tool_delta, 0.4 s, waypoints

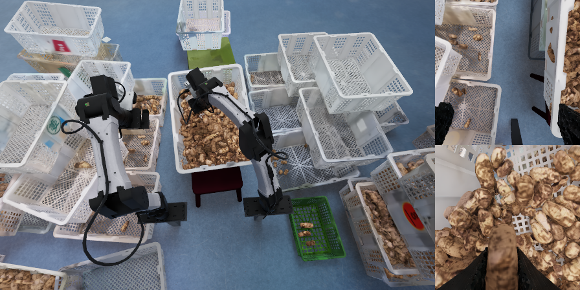R -105 739 596, -27 89 38, 83 1 56, 23. L -318 607 423, -3 90 43, 100 1 5, 94. Camera 1214, -2 88 47, 100 2 0

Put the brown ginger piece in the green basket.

R498502477500500500477 L500500500
